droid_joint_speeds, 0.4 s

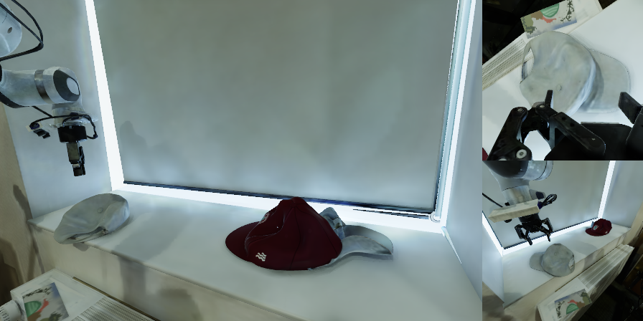R joints 19 43 10 -72 -12 105 74, 634 290 154, -14 -14 -98, 69 70 -19, 87. Camera 57 -441 339, 94 28 -21, 28 -96 -5

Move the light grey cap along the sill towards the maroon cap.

[-0.01, 0.07, -0.02, -0.18, -0.02, 0.25, 0.02, 0.00]
